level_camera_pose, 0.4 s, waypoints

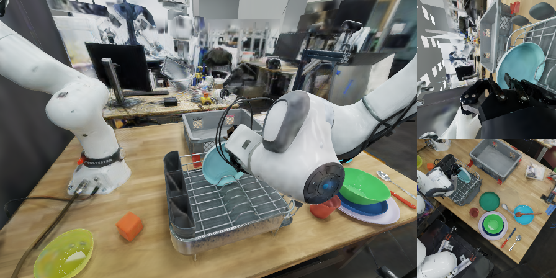R 70 314 461, -28 40 88, 12 92 -38, 40. Camera 528, 1 54 84, 100 -2 0
R517578365472540588512592462040

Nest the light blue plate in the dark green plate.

R518578365472540588512592462000
